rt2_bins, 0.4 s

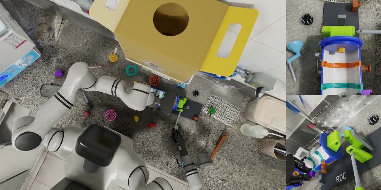R 198 -276 69, 66 56 -50, 6 -70 -71, 16. L 284 -129 99, 5 -25 -97, -99 -10 -2, 15. Camera 216 -84 933, 10 4 -99, 41 -91 0

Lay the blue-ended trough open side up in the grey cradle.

0 128 128 128 128 128 128 255 129 122 125 127 131 125 255
